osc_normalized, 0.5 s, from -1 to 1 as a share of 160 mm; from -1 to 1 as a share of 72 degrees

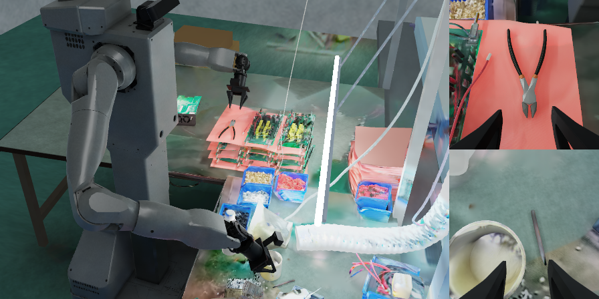R 628 -287 79, 54 31 -78, 49 -87 0, 38. L 239 485 206, 7 -70 -71, -100 -9 -1, 45. Camera 881 -1455 1362, -28 78 -56, 94 34 0

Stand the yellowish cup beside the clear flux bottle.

[0.058, 0.016, -0.087, 0.003, -0.011, 0.000, 1.00, 0.000, 0.000, 0.000, 0.000, 0.000, 0.000, 0.01]
